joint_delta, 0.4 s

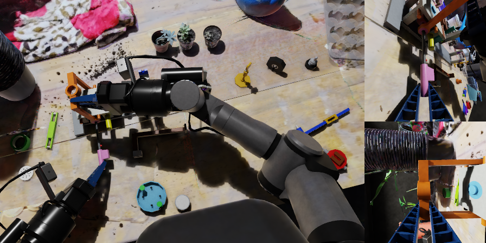R joints -53 -21 43 -71 -113 31 -75, 467 187 148, 25 95 -16, 0 -17 -99, 16. L joints 24 51 -12 -124 94 17 88, 322 174 37, 71 -58 -40, 0 -56 83, 13. Camera 144 -7 841, 30 -6 -95, -21 -98 0

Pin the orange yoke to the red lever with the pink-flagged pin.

R500500500500501500500484 L478504493512487500478487
